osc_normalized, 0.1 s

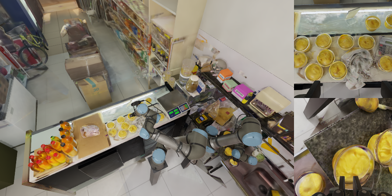R -254 -523 -76, 43 -20 -88, 77 -42 48, 15. L 373 364 425, 48 1 -88, 1 -100 -1, 88. Camera -321 567 1529, 58 -26 -77, -41 -91 0

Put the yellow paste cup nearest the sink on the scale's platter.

[-0.014, 0.016, -0.014, -0.015, -0.002, -0.001, 0.65, 0.000, 0.000, 0.000, 0.000, 0.000, 0.000, -1.00]
